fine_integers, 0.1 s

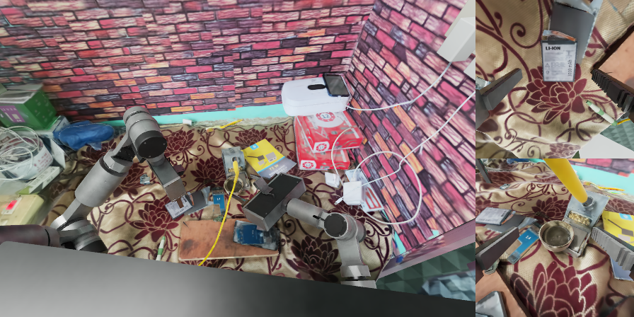R 511 35 84, 54 67 -51, 78 -62 1, 86. L 462 245 74, 1 0 -100, -72 -69 -1, 84. Base. Head 7 52. Camera 145 7 687, 61 8 -79, 12 -99 0
51113,3538,8405,-21680,-10525,-12494,8636,46246,24482,7369,-28884,12285,-184,8437,0,0,0,1192,9013

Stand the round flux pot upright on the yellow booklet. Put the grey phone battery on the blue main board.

51886,4349,6811,-21648,-10158,-12773,8638,45975,23776,5984,-29012,12158,-163,8446,0,0,0,1191,9003
